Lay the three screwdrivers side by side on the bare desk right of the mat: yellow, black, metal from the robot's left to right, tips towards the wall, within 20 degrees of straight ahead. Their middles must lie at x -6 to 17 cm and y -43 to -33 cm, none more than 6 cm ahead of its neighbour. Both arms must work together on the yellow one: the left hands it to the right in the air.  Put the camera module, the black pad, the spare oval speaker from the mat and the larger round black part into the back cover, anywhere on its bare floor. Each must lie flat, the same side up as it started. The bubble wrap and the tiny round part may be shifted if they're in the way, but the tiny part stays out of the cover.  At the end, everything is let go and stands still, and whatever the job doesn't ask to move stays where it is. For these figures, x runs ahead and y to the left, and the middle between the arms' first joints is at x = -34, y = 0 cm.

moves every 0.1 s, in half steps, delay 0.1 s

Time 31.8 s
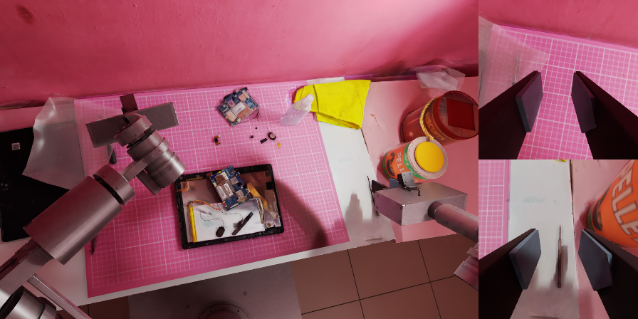C574 R618675279493588547599500515041e669629204 L470676313486591540594500533026e450601230

L504522499
L504526501
L502522500
L492514499
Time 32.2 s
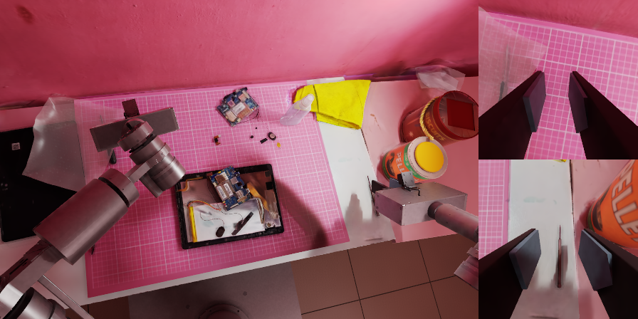C574 R618675279493588547599500515041e669629204 L470682313486591539594500533024e451602229

L487510496
L479506492
L473504491e475526490
L483502495e489516492
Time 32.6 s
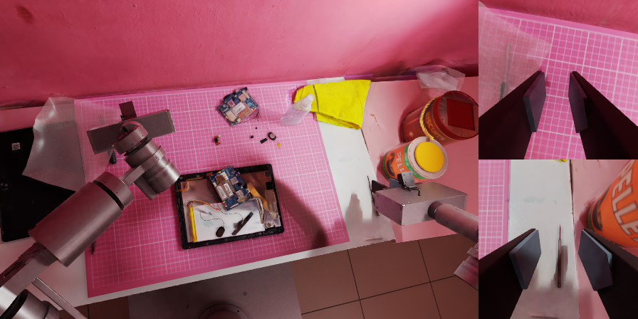C574 R618675279493588547599500515041e669629204 L467682313486591540595500532024e448604228

L485502491
L479500492
L483504493
L485502493
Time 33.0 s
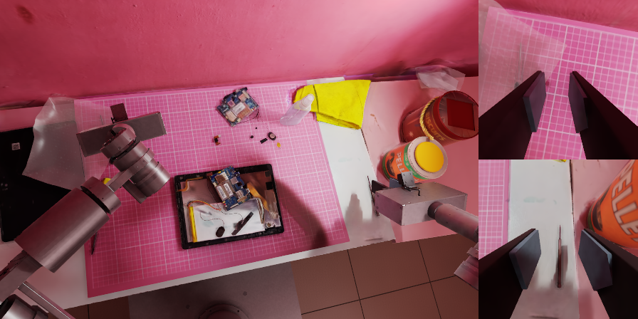C574 R618675279493588547599500515041e669629204 L464682311487591540595500532024e444608227

L481500493
L481502495
L485502495
L485500495
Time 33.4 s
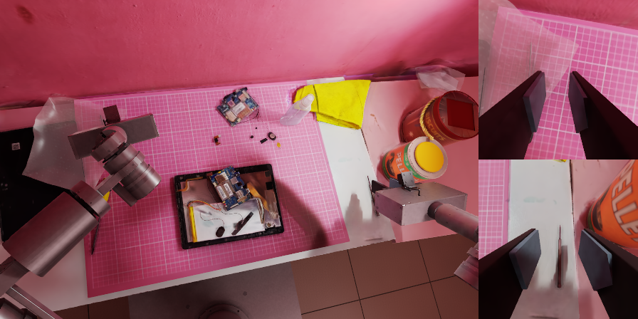C574 R618675279493588547599500515041e669629204 L461682310487591540595500532024e440610226

L485500493
L487500494
L488502496
L488502496
